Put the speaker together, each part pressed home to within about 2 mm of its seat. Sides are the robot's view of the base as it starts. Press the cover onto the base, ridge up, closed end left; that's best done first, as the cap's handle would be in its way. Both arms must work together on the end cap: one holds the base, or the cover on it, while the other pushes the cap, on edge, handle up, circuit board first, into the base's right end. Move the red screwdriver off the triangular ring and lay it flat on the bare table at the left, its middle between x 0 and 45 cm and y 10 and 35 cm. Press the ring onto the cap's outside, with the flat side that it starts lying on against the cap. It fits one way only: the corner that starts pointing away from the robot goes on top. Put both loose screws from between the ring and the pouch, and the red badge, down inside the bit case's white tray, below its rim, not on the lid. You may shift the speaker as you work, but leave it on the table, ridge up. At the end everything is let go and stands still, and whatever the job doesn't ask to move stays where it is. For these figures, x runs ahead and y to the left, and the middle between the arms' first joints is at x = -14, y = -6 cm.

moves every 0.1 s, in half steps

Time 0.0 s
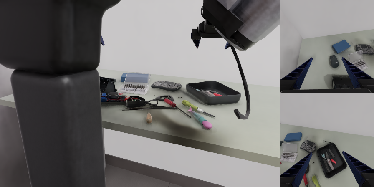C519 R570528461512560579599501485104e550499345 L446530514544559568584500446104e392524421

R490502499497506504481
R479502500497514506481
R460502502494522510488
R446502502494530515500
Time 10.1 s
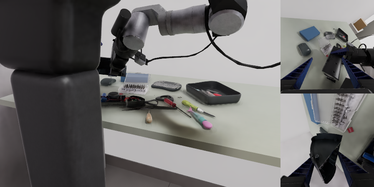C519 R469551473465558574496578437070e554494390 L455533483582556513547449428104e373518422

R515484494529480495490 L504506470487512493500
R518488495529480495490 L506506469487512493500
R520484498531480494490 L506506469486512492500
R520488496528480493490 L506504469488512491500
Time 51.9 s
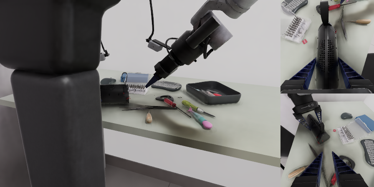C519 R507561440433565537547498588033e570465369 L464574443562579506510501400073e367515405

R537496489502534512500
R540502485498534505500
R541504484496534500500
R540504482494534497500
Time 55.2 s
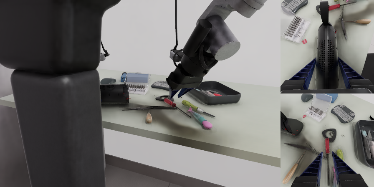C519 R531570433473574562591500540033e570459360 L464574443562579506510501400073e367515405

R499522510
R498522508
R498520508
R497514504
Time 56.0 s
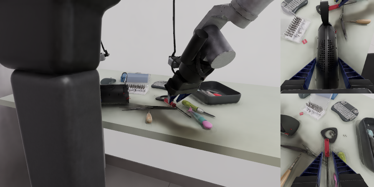C519 R531576436473574561591500541033e570465363 L464574443562579506510501400073e367515405

R499510503
R497510504
R497508502500498500467
R497504499500498500467
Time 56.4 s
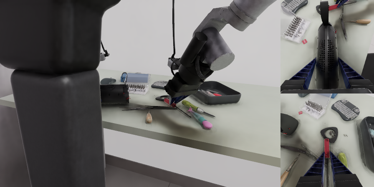C519 R530577437473574561591500541018e570467364 L464574443562579506510501400073e367515405

R499502498500500500481
R500502500500500500485
R499502498500500500485
R497502499500500500485
R497502499
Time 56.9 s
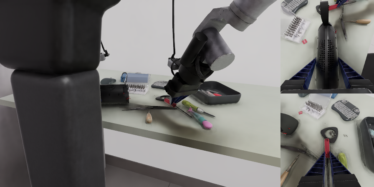C519 R530577437473574561591500541016e570466363 L464574443562579506510501400073e367515405

R499500498
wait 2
R499484498
R499468498
R491448516502496499490
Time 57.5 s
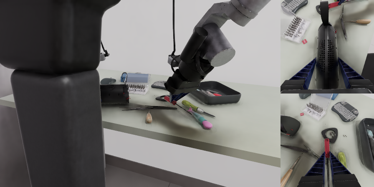C519 R530573436472575561591500541016e570463364 L464574443562579506510501400073e367515405

R478438526500494500490
R461450542503490501490
R453470551502486499490
R448480554500486500490
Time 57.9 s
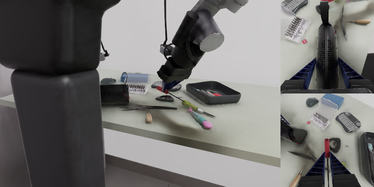C519 R522566444468575558588501547016e571458373 L464574443562579506510501400073e367515405

R450480555502486499490e496504555
R449482553502488499490e493508550
R450480558503488501490
R469486540502492499490
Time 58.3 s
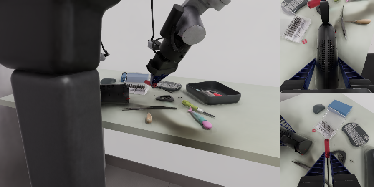C519 R513563453463574556584501554016e569458384 L464574443562579506510501400073e367515405

R472488536502492499490
R460488543502490499490
R449480556502486499490
R472488536501492497490e489504529
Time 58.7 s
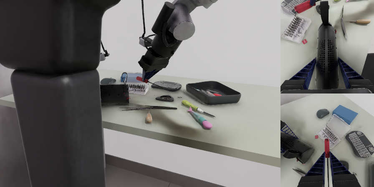C519 R504561460460575553580501560016e566457395 L464574443562579506510501400073e367515405

R472488536502492499490e490510524
R457490542501492502490
R444482556503488501490
R471488534502492499490
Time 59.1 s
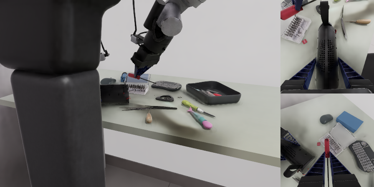C519 R495559469456575550576501565016e561457404 L464574443562579506510501400073e367515405

R469494531501492497490
R452500533499492498490e473516538
R436496542502488499490e469522542
R437502539501492502490
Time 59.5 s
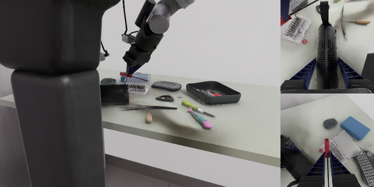C519 R485559475453575546571501570016e556459412 L464574443562579506510500400073e367515405

R435506536503492501490
R434506534502492499490
R462502521
R462502523502494499490e477520517
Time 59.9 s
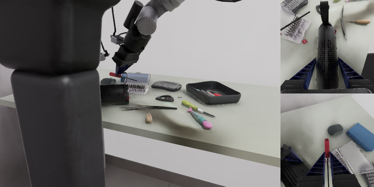C519 R475560479451575544568501573016e549461419 L464574443562579506510500400073e367515405

R448508526502492499490e467528523
R428506531501492502490
R460502522
R462504523503496501490
